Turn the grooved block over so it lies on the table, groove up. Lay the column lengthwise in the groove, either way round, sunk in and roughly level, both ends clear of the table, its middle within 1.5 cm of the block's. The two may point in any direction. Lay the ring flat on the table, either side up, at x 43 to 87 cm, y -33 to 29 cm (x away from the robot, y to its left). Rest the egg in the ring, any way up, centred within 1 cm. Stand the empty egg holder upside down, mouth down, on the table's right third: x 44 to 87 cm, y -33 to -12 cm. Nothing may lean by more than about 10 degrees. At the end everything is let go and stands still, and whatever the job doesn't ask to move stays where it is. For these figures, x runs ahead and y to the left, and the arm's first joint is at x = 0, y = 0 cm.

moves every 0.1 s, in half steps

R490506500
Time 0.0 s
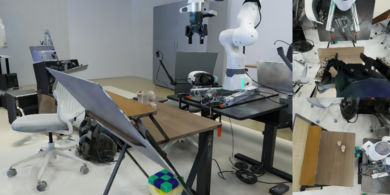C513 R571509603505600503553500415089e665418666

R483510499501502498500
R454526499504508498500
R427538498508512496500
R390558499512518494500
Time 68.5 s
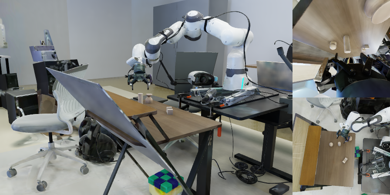C513 R493575608505571429600498506089e585477702

hold
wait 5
R497508495
R497516490
R496532479500502503460
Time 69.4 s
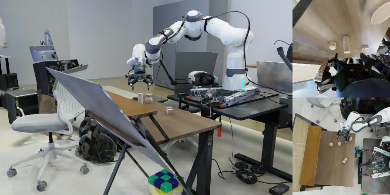C513 R493576609505571430600498506088e585476702

R495546468500502503460
R495546465499502504460
R492540465498500503469
R491526473496500502478
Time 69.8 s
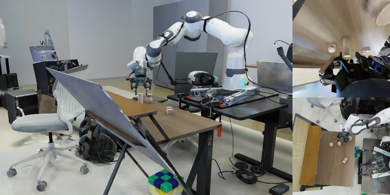C513 R494581606505572431600499506055e583477700

R489516481496502502487
R486510486
R486508489
R487508487
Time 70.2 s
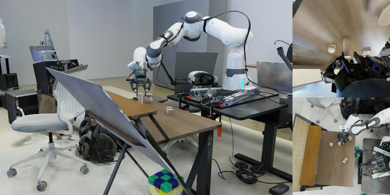C513 R494582605504572431600499505046e582478700

R490508487
R490508487496500502460
R490506490497500500460
R491504493499500502460
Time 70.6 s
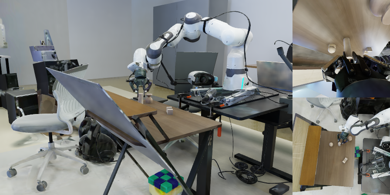C513 R494583604504571430600499505034e582479700

R490500497499500502466
R494500501502498501471
R497500500502498501471
R502500501500498500471
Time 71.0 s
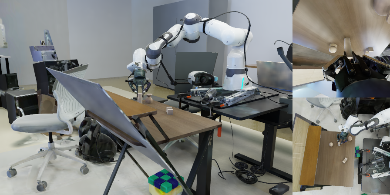C513 R492583604503571429600500505029e582481699

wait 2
R503500502
R503500502
R503490502
R503482502
R507464501503502492490
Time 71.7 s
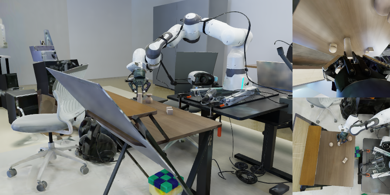C513 R492583603503571429600500505029e581480699

R511448499507506485490
R519452495516516467490
R528460494527524453490
R537474489539532439490
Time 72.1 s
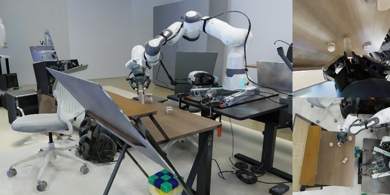C513 R494579602508572431599490500029e581478698

R541484481546538432490
R547490476553542430490
R551488472558544431490
R558488469561548433490
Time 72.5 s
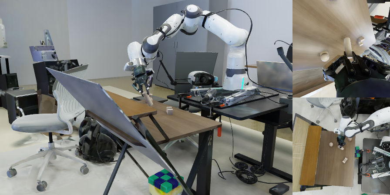C513 R502579596526580446586456475029e576468682

R563488466563550437490
R568488462565550442490
R571488462566550443490
R568486462568552444490
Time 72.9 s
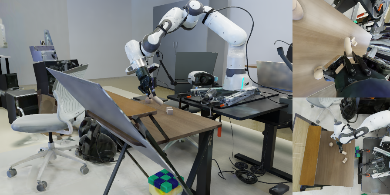C513 R513580588541584465562446443029e573463666

R563486463568552447490
R555486467570552451490
R549486470572552455490
R541496471575550457490
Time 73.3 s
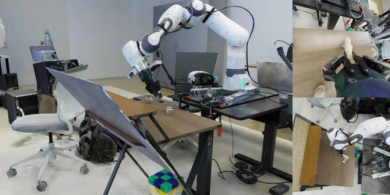C513 R522580583555582484533460415029e571464650

R535508472574550459490
R527530470567546464490
R520552472562542467490
R513552477547534476490
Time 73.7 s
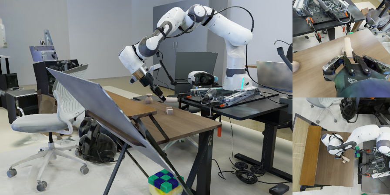C513 R527584581566575500512489401029e570472638

R506544479533528481490
R500522484520520488490
R496502489510514490490
R495490491505512494490
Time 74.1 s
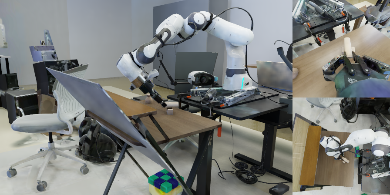C513 R528590580570572503505500400029e568481632

R497486490502510494490
R500486490501508496490
R504490488501508496490
R505494491502506497490
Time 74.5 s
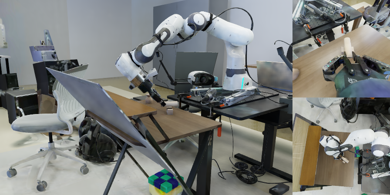C513 R527588579571571502502500400029e568482632

R504496495
hold
hold
hold
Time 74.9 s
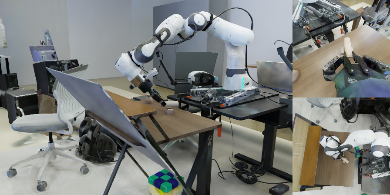C513 R528588578571570502501501400029e568482631

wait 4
R500508500
R500514500499500502490
R499524502499500504490
R497532500
R493534499499502507490
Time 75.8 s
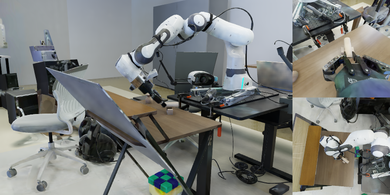C513 R528590579571570502501501400029e568483631

R494536498499502507490
R494530498499500507490
R494524498
R494518498
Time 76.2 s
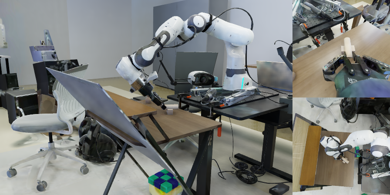C513 R528593579571570501500501400029e568485631

R492514497
R492512497498500506540
R492510497498500506540
R490502497498500506540
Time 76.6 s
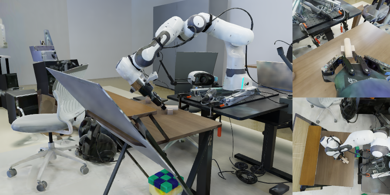C513 R528593579571571501500501400041e568485631

R486494499499500504540
R476470498499498504540
R466448498499498504535
R462428500500498503526
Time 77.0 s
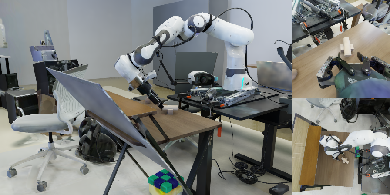C513 R524590578569572500499501400076e568485631

R459416500500498500518
R469426501500498500509
R476442501
R489468501
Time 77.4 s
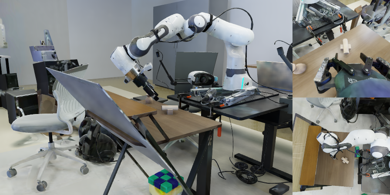C513 R519580578569573500499500400089e568485630

R496484502
R500492503
R503496502
R503498502
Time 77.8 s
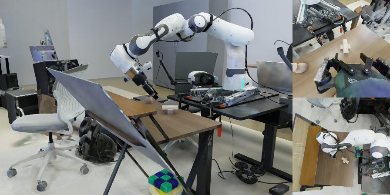C513 R519579578569573500500501400089e568485630

R502498504
hold
hold
hold
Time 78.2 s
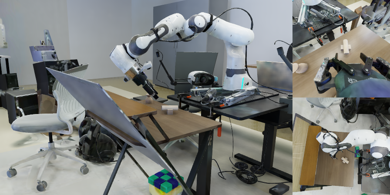C513 R519579578569572501500501400089e568485629

hold
hold
hold
hold
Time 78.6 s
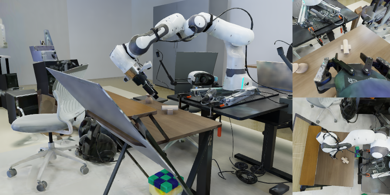C513 R519579578569572501500501400089e568485629

hold
hold
hold
hold
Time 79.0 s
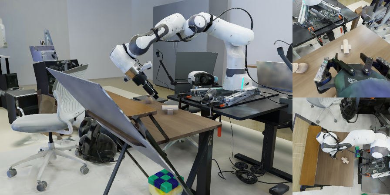C513 R519579578569572501500501400089e568485629

hold
hold
hold
hold
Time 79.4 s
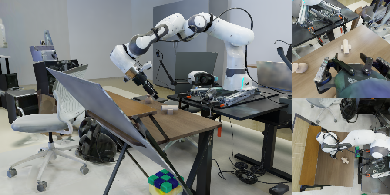C513 R519579578569572501500501400089e568485629

done
